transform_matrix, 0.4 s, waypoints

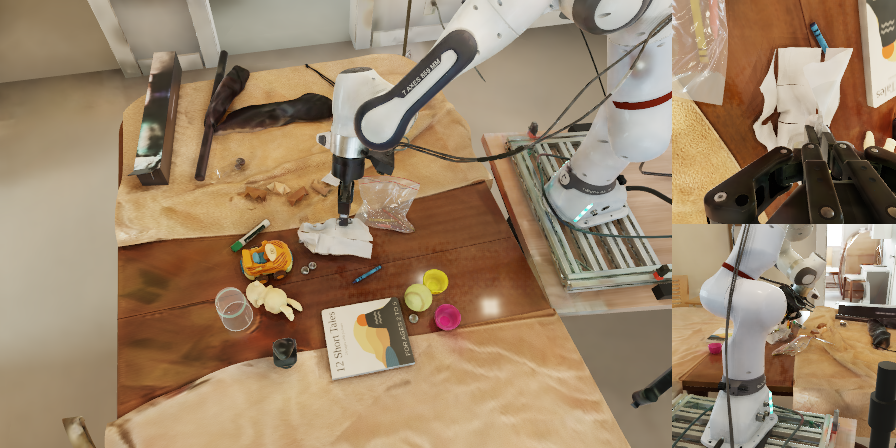R 627 54 98, 11 50 -86, 21 84 51, 9. Camera 723 609 997, -7 -52 -85, -99 12 1
matrix: -0.971 0.213 0.111 0.627 0.239 0.835 0.495 0.054 0.013 0.507 -0.862 0.098; gripper: 0.009

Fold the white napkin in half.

matrix: -0.976 0.169 0.137 0.623 0.217 0.742 0.634 0.034 0.005 0.649 -0.761 0.065; gripper: 0.000
